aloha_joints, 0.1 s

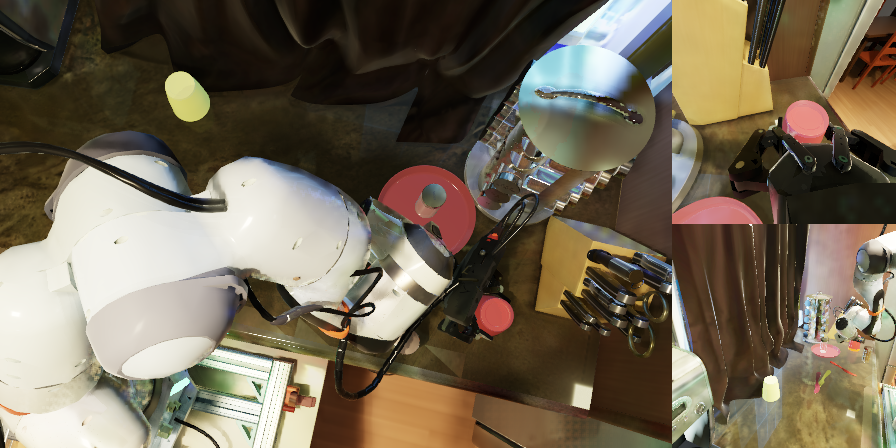R joints -26 31 -33 -125 -106 152 -26, 238 -578 59, -23 -79 -57, -96 28 0, 66. Camera 146 -314 1024, 20 4 -98, 22 -98 0
[-0.456, 0.534, -0.583, -2.186, -1.849, 2.649, -0.446, 0.76]

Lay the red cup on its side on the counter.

[-0.428, 0.413, -0.611, -2.254, -1.811, 2.627, -0.544, 0.30]
